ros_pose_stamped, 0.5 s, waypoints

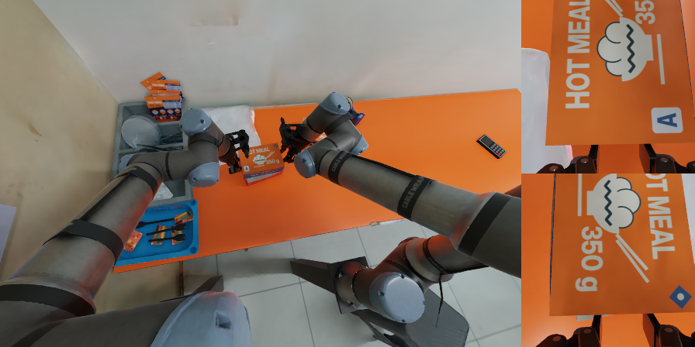R 525 -128 98, -1 34 -94, 100 5 1, 41. L 513 63 97, 1 -34 -94, -100 -5 0, 40. Camera 190 88 777, 37 -15 -92, -18 -98 9
right_pose: {position: {x: 0.5254, y: -0.1277, z: 0.0983}, orientation: {x: -0.678, y: -0.714, z: -0.121, w: 0.124}}
right_gripper: {position: 0.0407}
left_pose: {position: {x: 0.5130, y: 0.0628, z: 0.0975}, orientation: {x: 0.715, y: -0.678, z: 0.123, w: 0.120}}
left_gripper: {position: 0.0400}

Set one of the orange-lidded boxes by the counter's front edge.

right_pose: {position: {x: 0.5251, y: -0.1251, z: 0.1149}, orientation: {x: -0.678, y: -0.714, z: -0.121, w: 0.125}}
right_gripper: {position: 0.0405}
left_pose: {position: {x: 0.5138, y: 0.0612, z: 0.1166}, orientation: {x: 0.714, y: -0.679, z: 0.125, w: 0.118}}
left_gripper: {position: 0.0405}
